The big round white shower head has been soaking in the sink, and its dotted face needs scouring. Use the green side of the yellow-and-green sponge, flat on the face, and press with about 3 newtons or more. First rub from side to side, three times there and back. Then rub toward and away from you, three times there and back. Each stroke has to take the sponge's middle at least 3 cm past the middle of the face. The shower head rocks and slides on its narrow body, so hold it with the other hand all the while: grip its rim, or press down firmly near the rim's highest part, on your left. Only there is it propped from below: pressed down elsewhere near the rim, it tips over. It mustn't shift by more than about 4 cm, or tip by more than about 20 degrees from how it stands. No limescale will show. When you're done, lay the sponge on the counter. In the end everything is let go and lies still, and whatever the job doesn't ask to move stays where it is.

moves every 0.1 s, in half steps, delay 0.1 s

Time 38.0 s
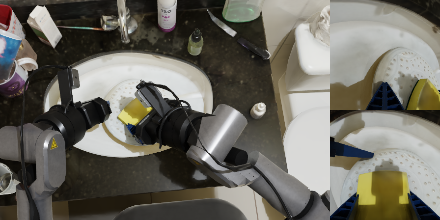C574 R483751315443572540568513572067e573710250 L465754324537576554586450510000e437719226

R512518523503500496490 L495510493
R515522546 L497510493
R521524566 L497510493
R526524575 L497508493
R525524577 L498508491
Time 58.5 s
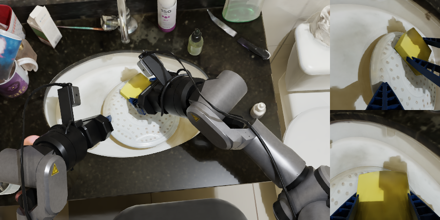C574 R484755333441573534567520571067e568705261 L466751314538574556586449509000e438721216

L498526481491500502500
L498526481491500502500
L496526481491500502500
L496526481491500502500
L498526481491500502500
R500508490492500498490 L498526481491500502500
R499516484484500497490 L496526481491500502500
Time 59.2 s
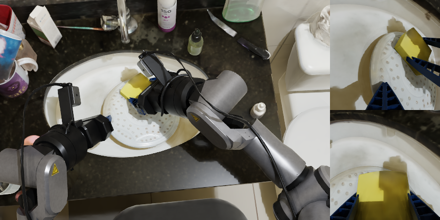C574 R484755333442574534567520571067e569705260 L466751314537574556586450509000e438721216

R509508455487498495490 L496526481491502502500
R519502428493498496490 L498526481491502502500
R526500411494498499490 L496526481491500502500
R527502407492498498490 L496526481491500502500
R527504407490498498490 L496526481491500502500
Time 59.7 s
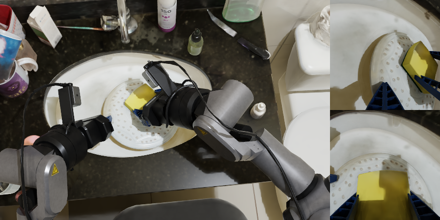C574 R488752321443575532568522570067e574706255 L467751314538574556586449509000e438721216

R526504409490498498490 L496526481491500502500
R516506440492498498490 L496526481491500502500
R506510469494498499490 L496526481491500502500
R499508485 L496526481491500502500
R498506489 L496526481491500502500
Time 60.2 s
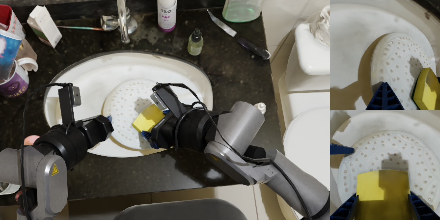C574 R492752311443577530568523570067e580708248 L467751314538574556586449509000e438721216

R498506489 L496526481491500502500
R498506489 L496526481491500502500
R498504489 L496526481491500502500
R498504489 L496526481491500502500
R498506489 L496526481491500502500
R498506489 L496526481491500502500
R498506489 L496526481491500502500
R498506489 L496526481491500502500
R498504489 L496526481491500502500
R497504495505500503490 L496526481491500502500
R498502502515500505490 L496526481491500502500
R493502515513500505490 L496526481491500502500
R489504524507500504490 L496526481491500502500
R483506545 L496526481492500500500
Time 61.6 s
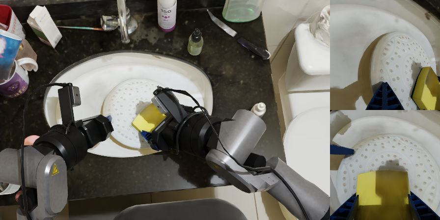C574 R491753313441572536567519572067e581708245 L466751314537574556586450509000e438721216

R478508557498500500490 L498526481490500500500
R500500500500500500490 L498526481491500502500
R500500500 L496526481491500502500
R494498509 L496526481491502502500
R496494507 L496526481491502502500
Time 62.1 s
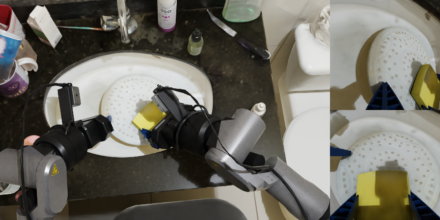C574 R491753313441573536567519571067e581709245 L466751314538574556586449509000e438721216

R497494505 L496526481491500502500
R495494505 L496526481491500502500
R495494505 L496526481491500502500
R495486505 L496526481491500502500
R494478507 L496526481491500502500
R481474504 L496526481491500502500
R467474503504498503490 L495526483491500502500
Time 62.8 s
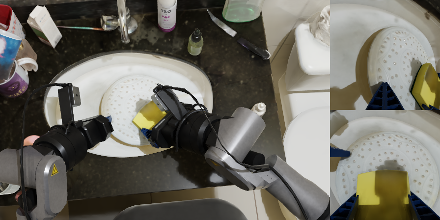C574 R492752313443574536568518571067e580709246 L466751314538574556586449509000e438721216

R459478500505498505490 L495526483491500502500
R464482499505498505490 L496526481491500502500
R475484501 L496526481491500502500
R485486503 L495526483491500502500
R489486504 L495526483491500502500
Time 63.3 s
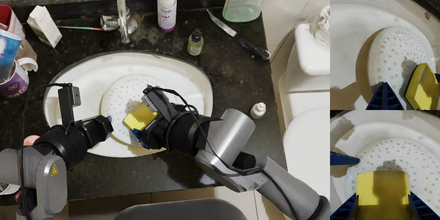C574 R486751313442572537567518572067e577710247 L466751314538574556586449509000e438721216

R489486504 L496526481491500502500
R491486504 L496526481491500502500
R491488504 L495526483491500502500
R493490505 L495526483491500502500
R495494503 L496526481491500502500
R498496502 L496526481491500502500
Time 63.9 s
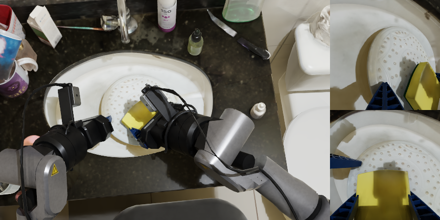C574 R485750313441571537567518572067e576710247 L466751314538574556586449509000e438721216

L495526483491500502500
L495526483491500502500
L496526481491500502500
L496526481491500502500
R500510498498500498490 L495526483491500502500
R499520494497500495490 L495526483491500502500
R504522493 L496526481491500502500
R506518493 L496526481491500502500
